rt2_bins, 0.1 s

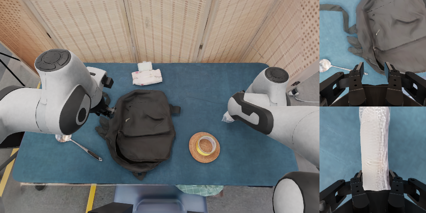R 592 -369 104, 8 -12 -99, -86 -52 0, 45. L 433 244 287, 3 1 -100, -19 -98 -1, 40. Camera 216 2 888, 41 5 -91, 10 -99 -1

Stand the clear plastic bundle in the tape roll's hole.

0 128 128 128 128 128 128 241 128 128 128 128 128 127 136
